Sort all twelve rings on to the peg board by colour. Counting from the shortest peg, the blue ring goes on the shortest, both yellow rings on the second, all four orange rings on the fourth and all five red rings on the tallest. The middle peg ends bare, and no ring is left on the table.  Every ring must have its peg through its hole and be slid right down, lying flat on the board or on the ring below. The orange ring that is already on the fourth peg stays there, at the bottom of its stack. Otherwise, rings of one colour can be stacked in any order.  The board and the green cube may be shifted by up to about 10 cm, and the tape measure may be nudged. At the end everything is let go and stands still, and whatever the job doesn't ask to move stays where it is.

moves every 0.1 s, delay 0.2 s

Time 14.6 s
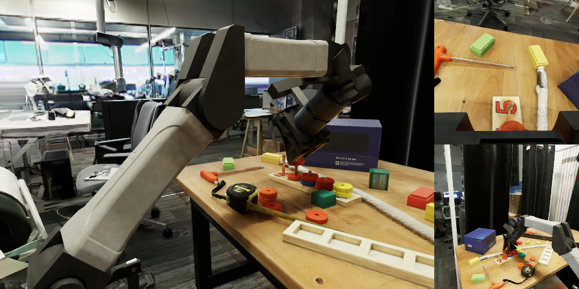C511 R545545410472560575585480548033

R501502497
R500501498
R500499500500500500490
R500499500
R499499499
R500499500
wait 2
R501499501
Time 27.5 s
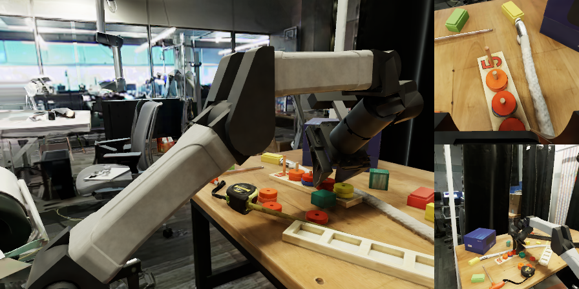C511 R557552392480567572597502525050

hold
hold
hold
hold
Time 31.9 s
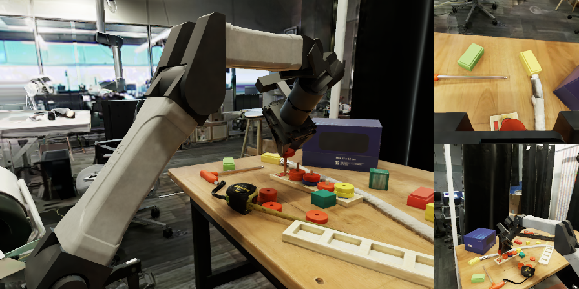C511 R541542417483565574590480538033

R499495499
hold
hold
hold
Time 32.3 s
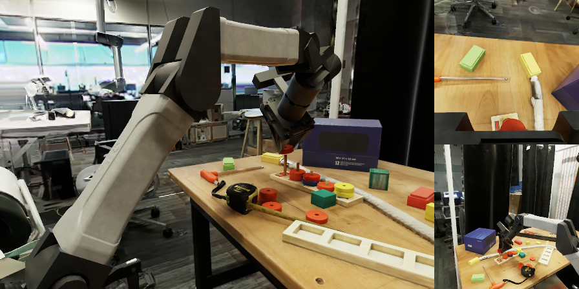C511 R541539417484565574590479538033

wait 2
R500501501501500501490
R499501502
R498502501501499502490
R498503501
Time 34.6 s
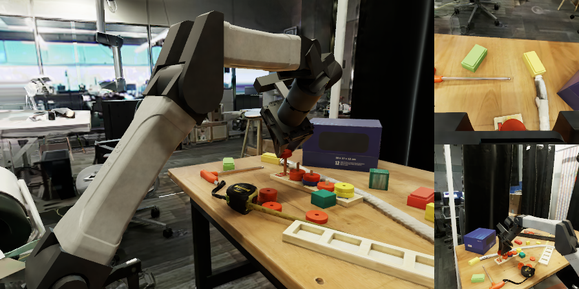C511 R540542418481565574591482539033

R502502500
R501502499
R501502499
R501502499
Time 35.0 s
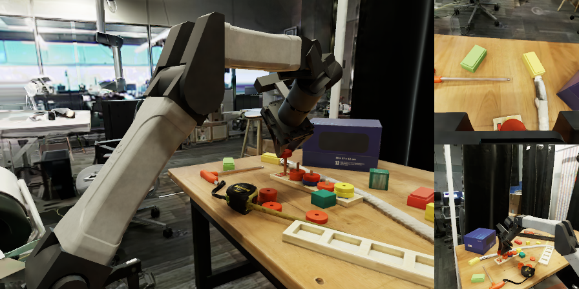C511 R540542418481564574591482539033

R501502499
R501502499
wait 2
R501500500
R501500500501501500490
hold
R501500500
R500501499500501500490
R500500500
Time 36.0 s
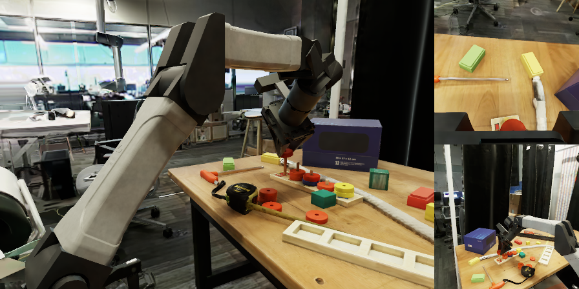C511 R541542418482564574590481539033

R500501499
R499502499
R499503499
R498503499499500501490
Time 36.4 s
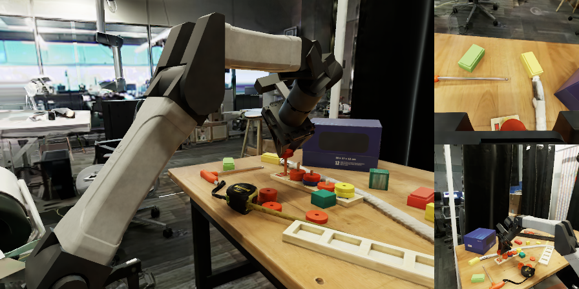C511 R541542418482564574590480538033

hold
hold
R499498500
R499497500
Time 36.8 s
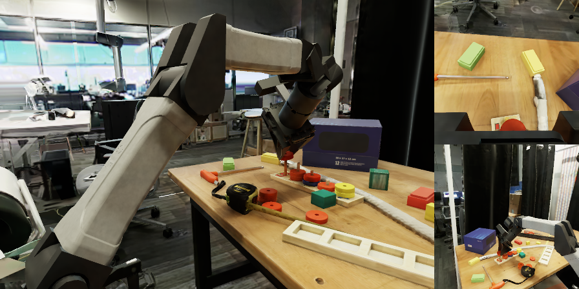C511 R541544418482565574590481539033

R499497500
R499497500
R500497501
R500497501
R501497501
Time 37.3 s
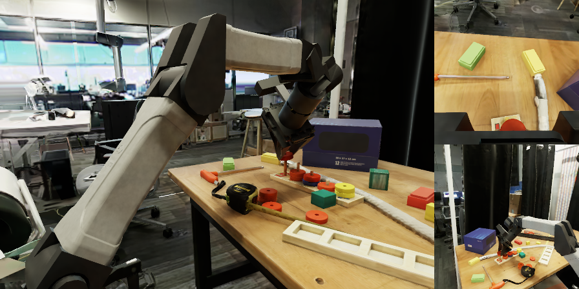C511 R541544418482565574590482539033

R501497501
R501497501
R501498501
hold
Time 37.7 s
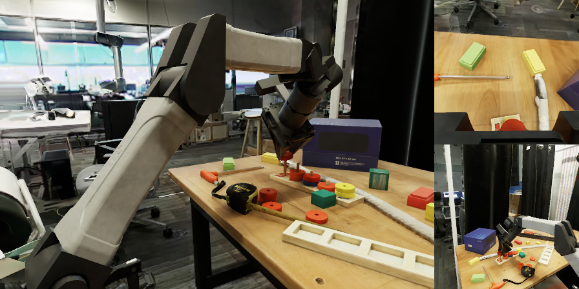C511 R541543418482565574590482539033

hold
R500501500
R500503500500501501490
R500504500499503503490
R500505500498505505490
R501506500498509508490
R501506500497511510490
R501505500497513511490
R501505500497513511490
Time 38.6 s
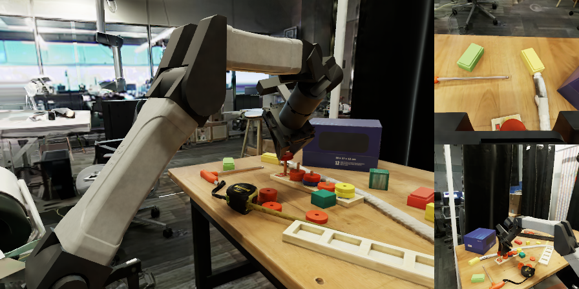C511 R541544418483565574593487534033

R501511500497510509490
R500516500497506508490
R500517500497504506490
R500518499497502505490
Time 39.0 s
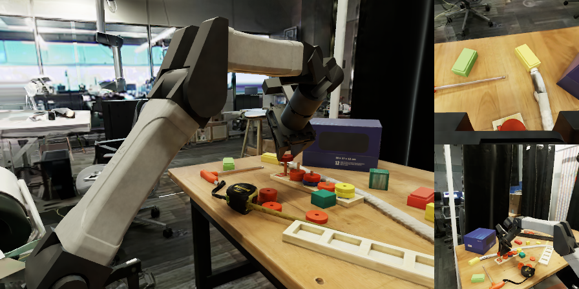C511 R541546418484566574597495525033

R500514499498502504490
R500512500498502503490
R500511500498501503490
R500511500498501502490
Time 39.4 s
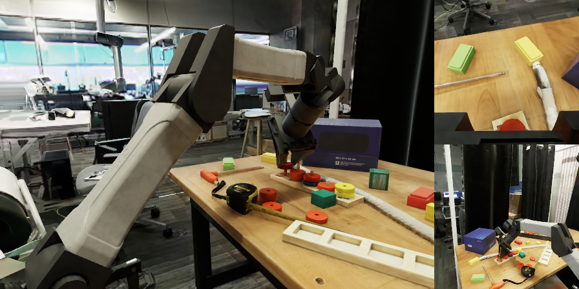C511 R541550418483567572597499524033

R500511500
R499510499499501502490
R499508499
R498509498498501503490
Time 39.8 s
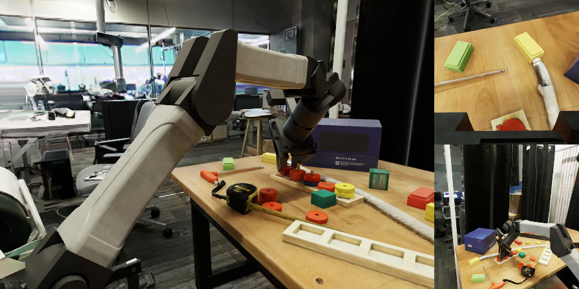C511 R542552419482567572597500524033

R498509498498501503490
R498508498499501503490
R498505498
R498504498
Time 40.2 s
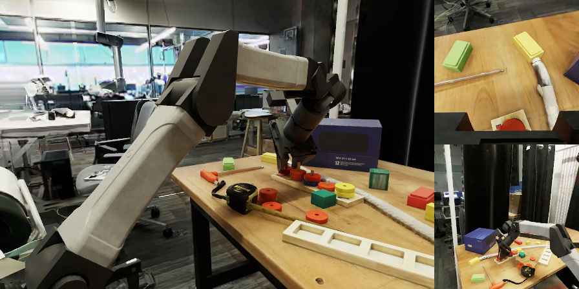C511 R542553419482567572597501524033

R498504498
R498504498
R498504498
R499502499
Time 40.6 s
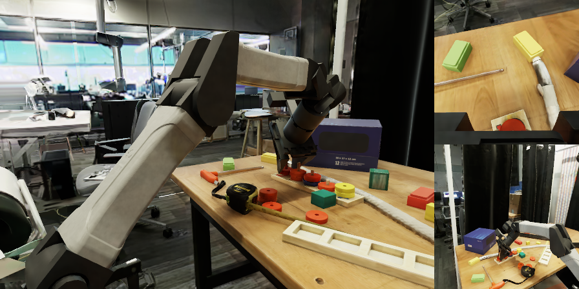C511 R541553419482567572597502523033

R499501499
hold
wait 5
R499500499499500500518
R499500499499500500518
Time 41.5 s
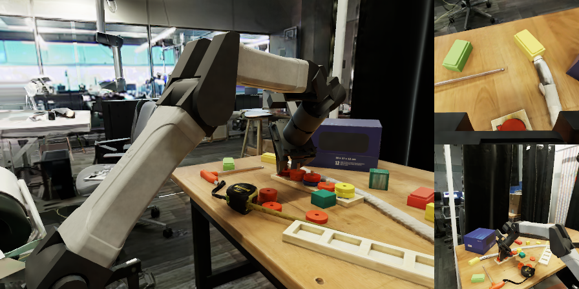C511 R541554419481567572597502523033

R500500499499500500514
hold
hold
hold
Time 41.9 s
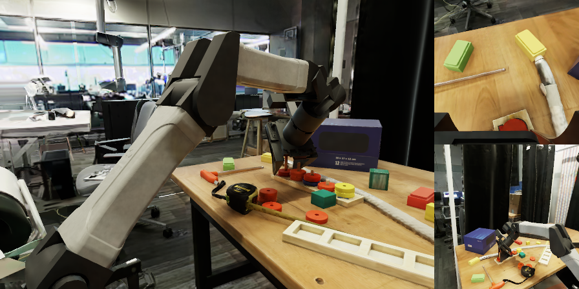C511 R541554419481567572597503524049

hold
R502499500
R502493500501501497500
R503486500502501496500
R502476499503501495500
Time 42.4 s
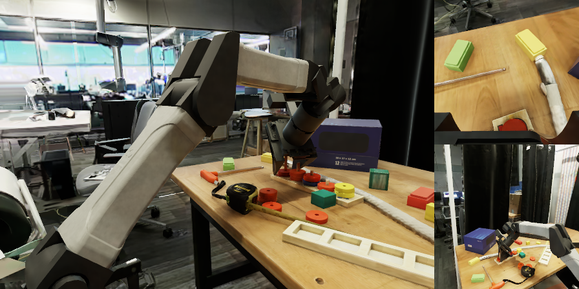C511 R541554418480567571597503523049

R501465499505500493500
R501454499506500491500
R499444500509500490500
R499442501510500490500
R498446501509499490500
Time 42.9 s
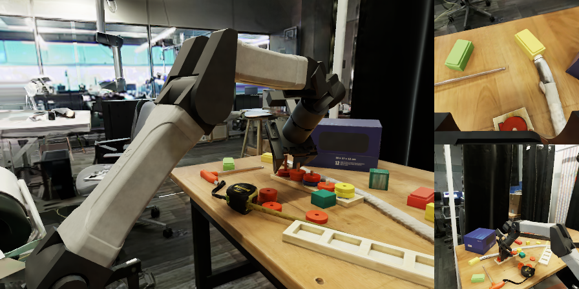C511 R541551417483568571597501523049

R507454494508499490500
R516460487506500490500
R523468478504499491500
R532474472503499490500
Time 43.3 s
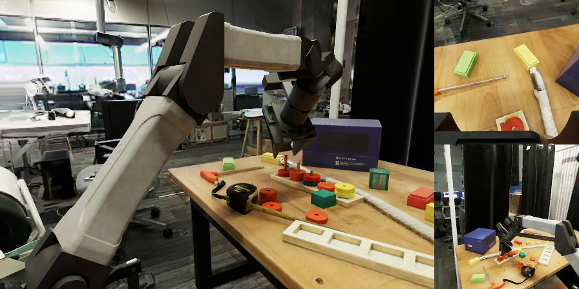C511 R540542416485567573597496523049

R536486469501499490500
R528497480501498492500
R523509481499497496500
R519512481498496498500
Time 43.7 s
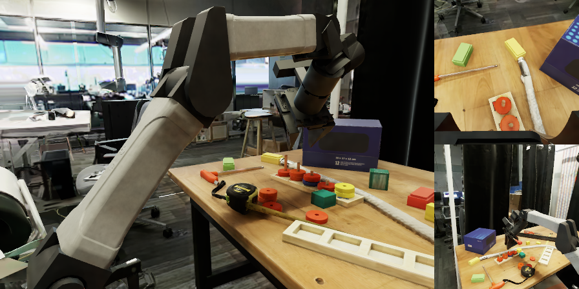C511 R549536405491568573598491520049

R519510482499496497500
R520507483501497495500
R517503486501497495500
R512503491501497497500
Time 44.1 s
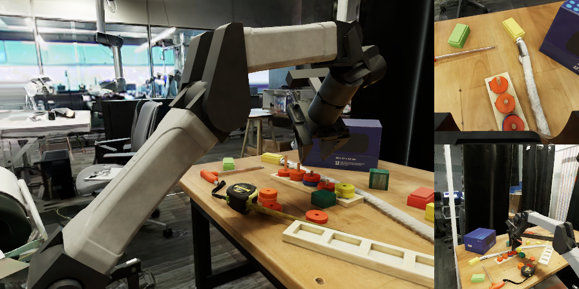C511 R553542398488572568597495522049

R510505495501497498500
R509506498502498498500
R508504498502498498500
R508503497
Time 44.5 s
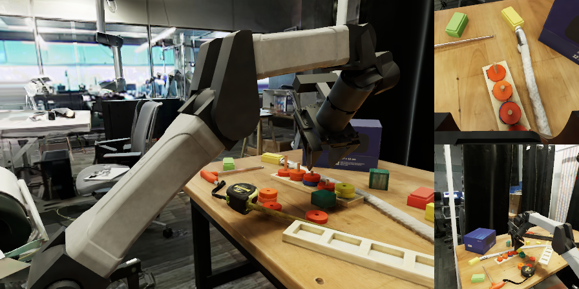C511 R554545394486573567597497523049

R507506496501499499500
R507507496
R505507498
R504506499
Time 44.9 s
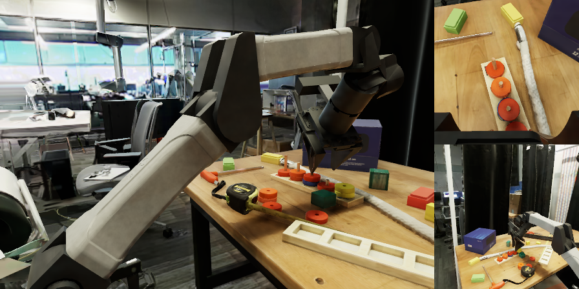C511 R555546393487574566597496523049

R503505500
R504503500
R504503500
R504503500
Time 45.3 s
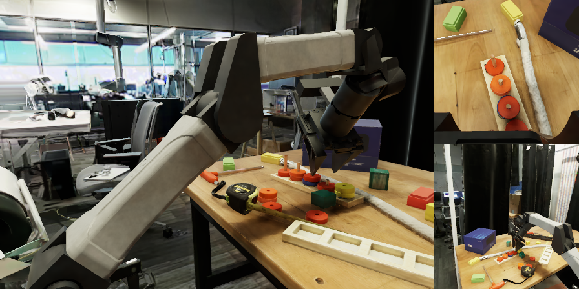C511 R555546393486574566597497523049

R504502500
R502501501
R501500502
R500500503
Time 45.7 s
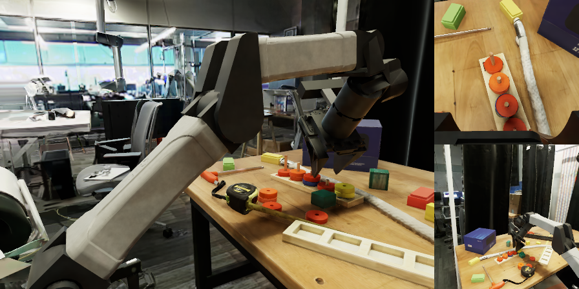C511 R556547392487574566597496524049

R499500502
hold
hold
hold
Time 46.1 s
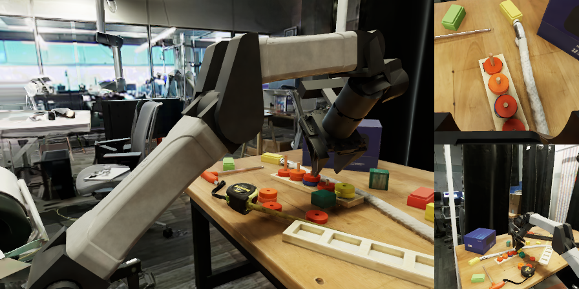C511 R556547393487573567597496524049

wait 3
R502505500499500501500
R504509500499500502500
R505511500499500503500
R505506500
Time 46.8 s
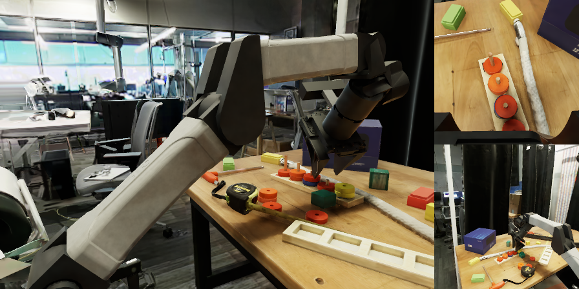C511 R556549393485573566597498524049

R505502500
R503499499500500499500
R502500499
R501503498500500501500
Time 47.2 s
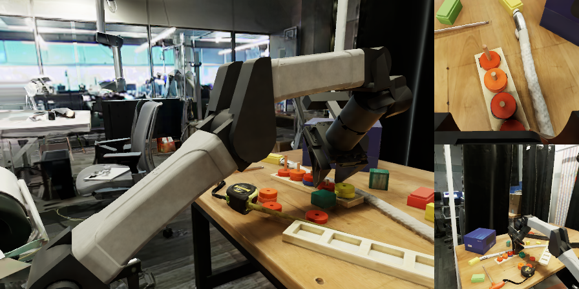C511 R557553393483574566597501524049

R501504499
R502503499
hold
R500501498
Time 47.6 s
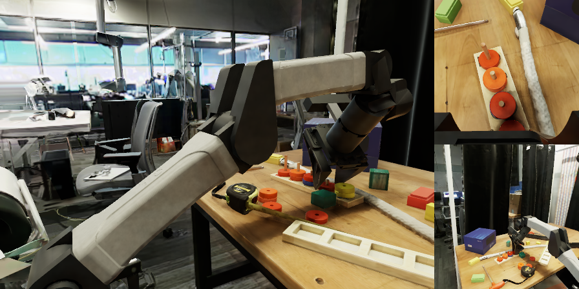C511 R557554393482573566597502524049

R500501498
R500501498
R500501497
R500501497
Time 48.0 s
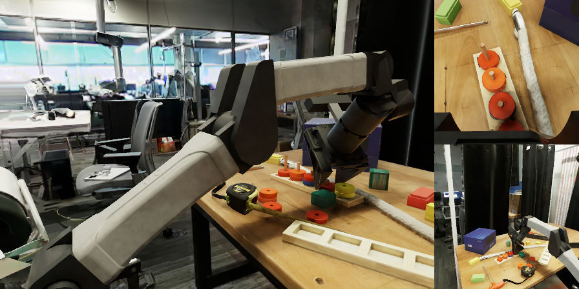C511 R558554393482572567597502524049

R500501497
R500501498
R500501498
R500501498
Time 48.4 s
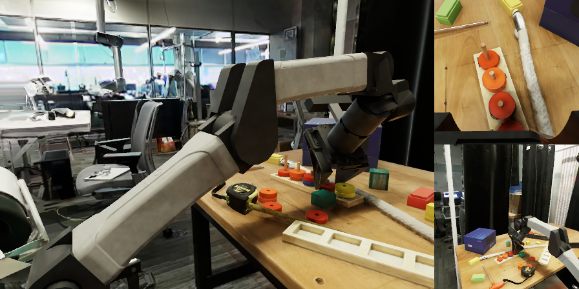C511 R558554393482572567597502525049

R500501498
hold
R500500499498500500470
R500501499498500500470
R501500501499500500483
R502500504501500500487
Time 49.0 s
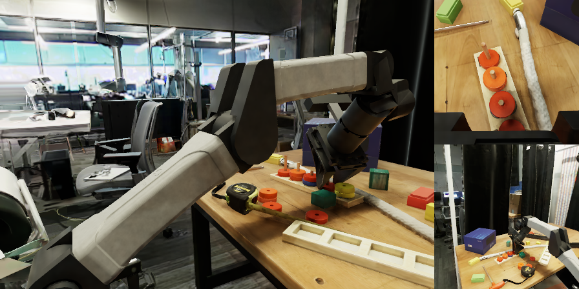C511 R557554392482574565597503525033

R502494503502500499487
R501489502502500497487
R500479503503500495490
R499470502504500494490
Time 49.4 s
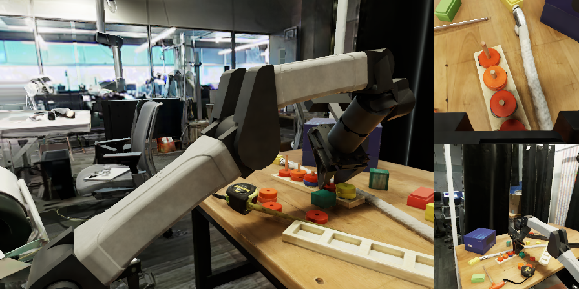C511 R558554392482574565597502524033

R498460501505500493490
R497451501506500491490
R496448502507499491490
R495448503507499491490
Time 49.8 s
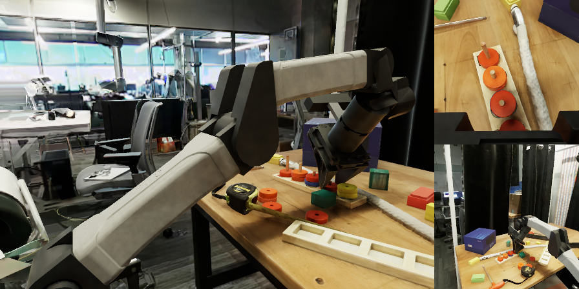C511 R558553392484575564597500524033

R495453503507499492490
R496457503507499492490
R490455513507498491490
R485453523508496490490
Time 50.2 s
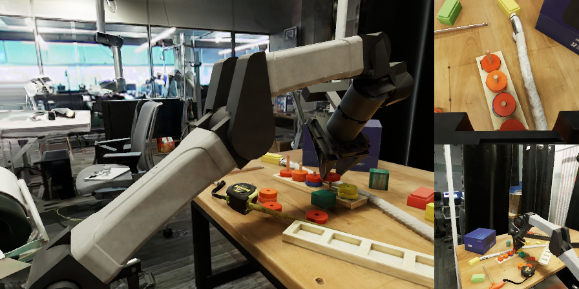C511 R558547391487575565597496524033

R477458533507494491490
R469466543506492492490
R466472545505492494490
R466477539504493495490
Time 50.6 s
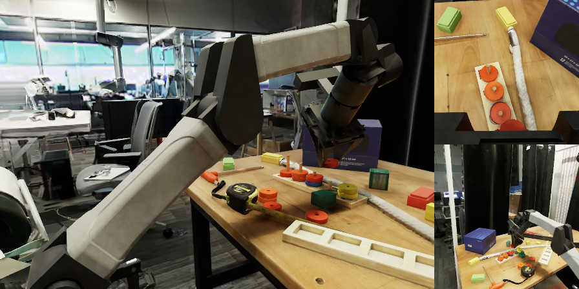C511 R556541399493573568595485527033

R471479531504495496490
R474479524504497497490
R478477521505497497490
R480476518505497497490
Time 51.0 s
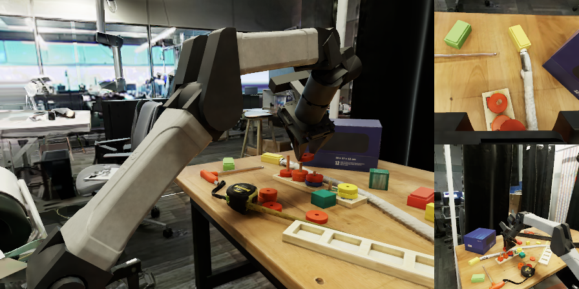C511 R549543410491574567593482533033

R483474513505497498490
R485476510505498498490
R486477509505498498490
R486479509504497499490
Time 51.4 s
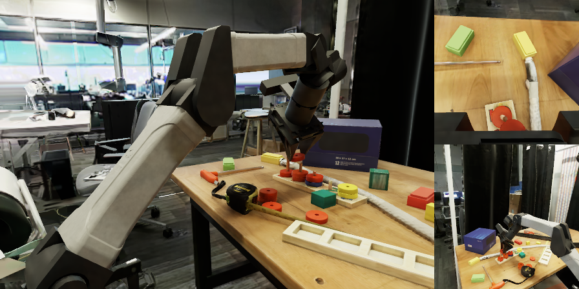C511 R546543414490574566592481534033

R484479511504497499490
R484480513505497499490
R484482513505496499490
R484482511505496500490
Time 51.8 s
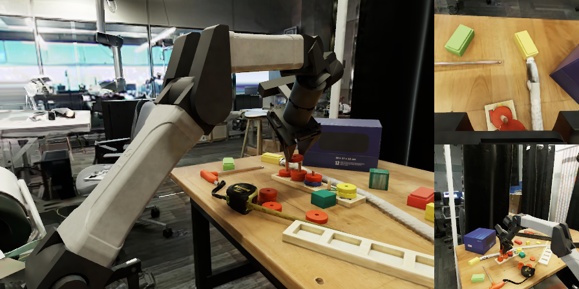C511 R545544415491575566592480535033

R486479509505497500490
R488479508505497500490
R488478507505497499490
R488478508505497499490
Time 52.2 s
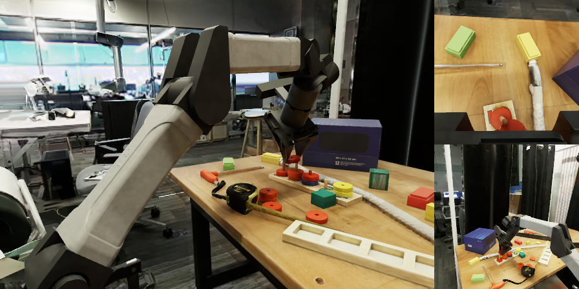C511 R544545416490575565592481535033

R488479508505497500490
R490479507505498500490
R492480505505498499490
R495483502504499499490
R498490501
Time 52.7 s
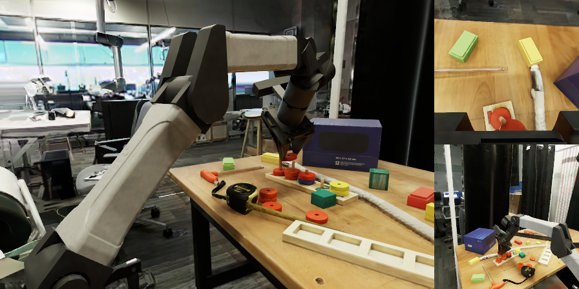C511 R542542418489574567591480536033

hold
R502508500
R502509500
R502508500
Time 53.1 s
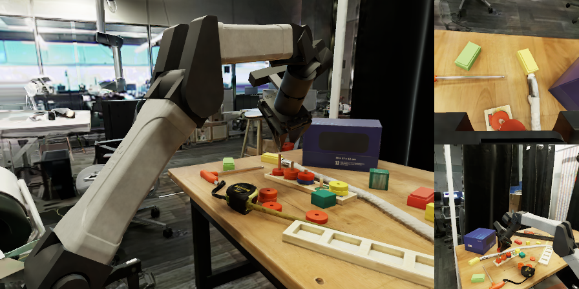C511 R541538418490571569590478536033

R502508499
R502508499
R502508500
R502508499
R501508499
R501508499
R501507499
R502505499
R502504500
R501503500
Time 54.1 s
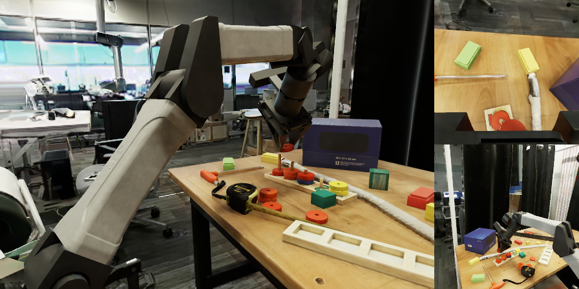C511 R541539418490572569591478536033

hold
R500497500
R500497500
R500497500
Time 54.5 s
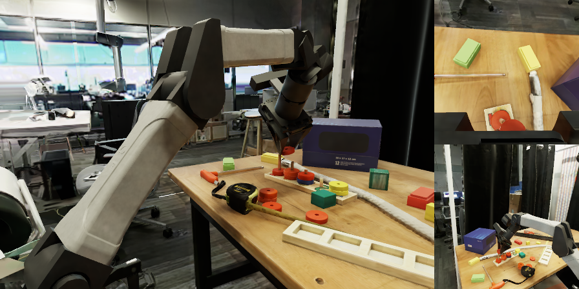C511 R541540418489572568591479536033

R500497500
R500497500
R500497500
R500497500
R500497500
R495491501502500499490
R489485503503500498490
R488488503
R486488502501500499490
R487491502
R490493501500500500490
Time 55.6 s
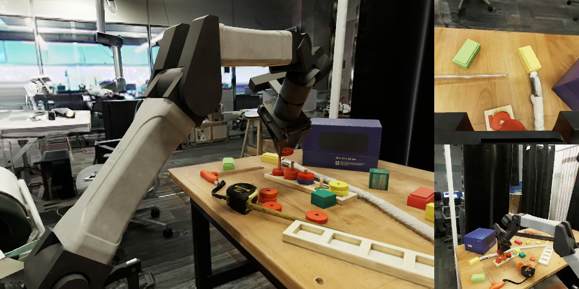C511 R540541419489572569591479536033

R492493500
R493492499
R494492499
R494492499
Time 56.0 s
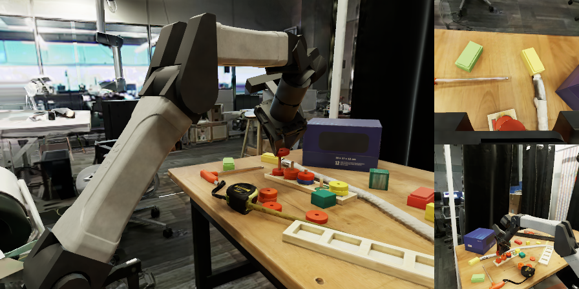C511 R539542420489572568591479536033

R494492499
R494492499
R495492499
R497492499
R499492499
R500494499
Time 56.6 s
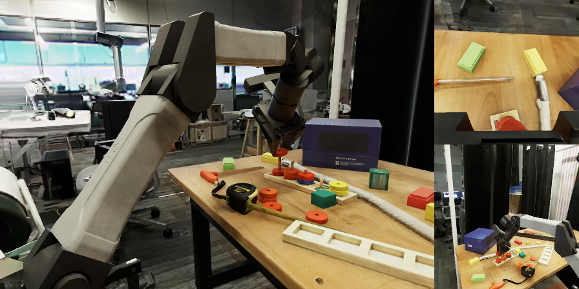C511 R537541420489572568591480536033

R500498500
hold
hold
hold
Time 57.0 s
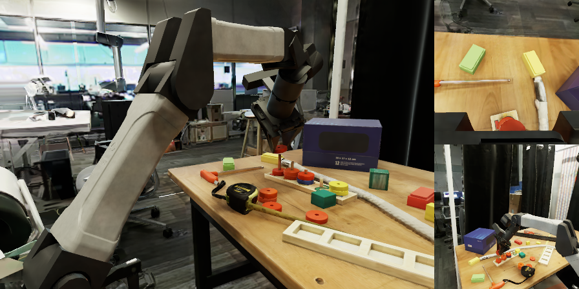C511 R537540420490572569591479536033

hold
R499501501501500501490
R499503501
R499504501500500501490
R500504502
R500504502500499501490
R500505502
R500506502
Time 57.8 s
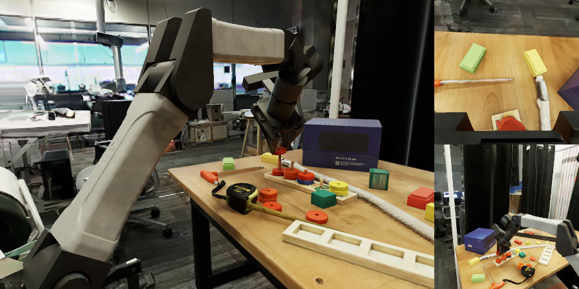C511 R537541419489572568591480536033

R500508502499499502490
R500510502
R501509502
R502508503
R502508503
R502508503
R502508504
R502508503
R502508503
R501506503
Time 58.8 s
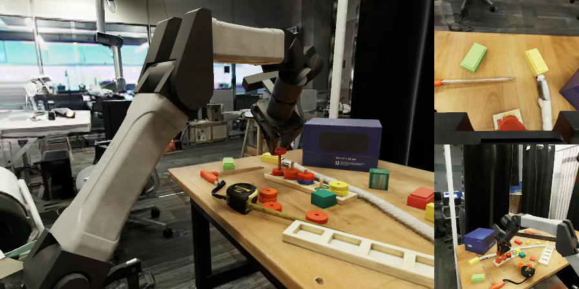C511 R537541419488573568591481536033

R501503502
R501503501
R501503500
R501503500
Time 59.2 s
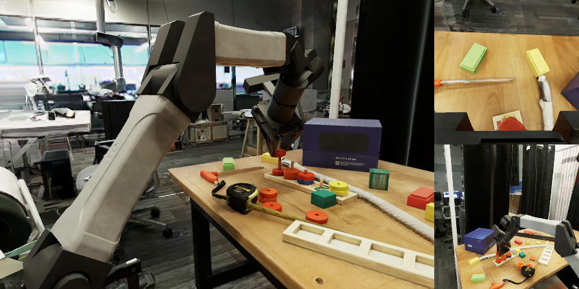C511 R537542420487572568591482536033

R501503500
R501503500
R501503500
R501502500
R501502500
R501502500
R501502499
R501502499
R501501500
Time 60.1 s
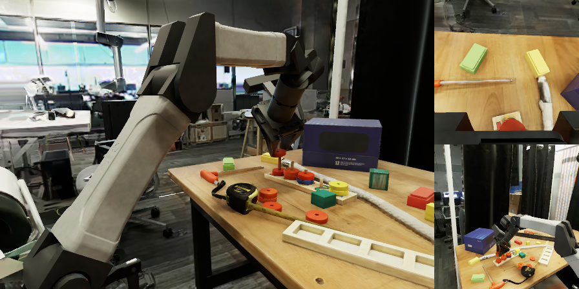C511 R537542420487572568591481537033

R501499501501501500490
R501499500
R501500500500501499490
R500499499
R500498499
